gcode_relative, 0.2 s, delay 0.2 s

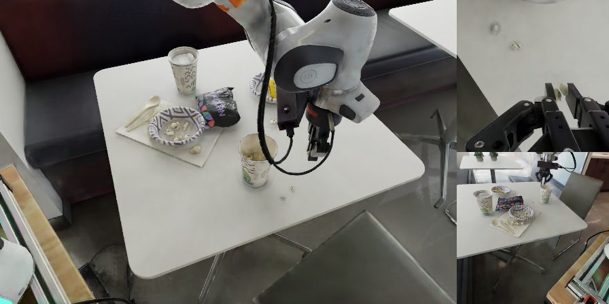R 656 -204 79, 1 -1 -100, 71 70 0, 19. Camera 185 -433 637, 44 49 -75, 75 -66 0

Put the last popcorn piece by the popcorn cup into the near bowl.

G91 G1 X-23.8 Y50.1 Z16.7 A-0.1 B-0.1 C0.0 S19.5
